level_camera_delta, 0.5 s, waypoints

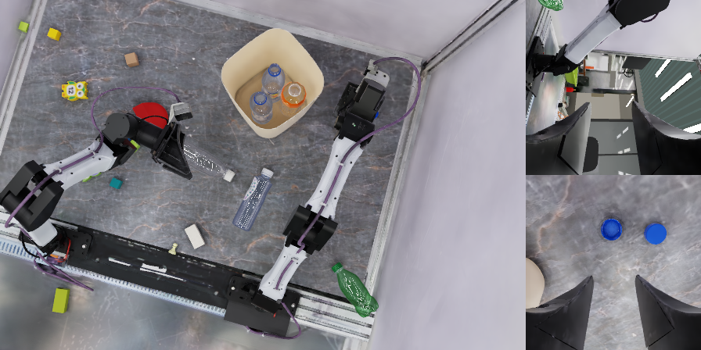R 244 1293 256, 22 86 47, 91 -1 -42, 48. L -181 1151 85, 90 -6 -44, 2 -99 16, 46. Camera 1382, 0 100 6, 100 0 0

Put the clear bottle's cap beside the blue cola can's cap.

R502481494502500500501 L500500500500500500501
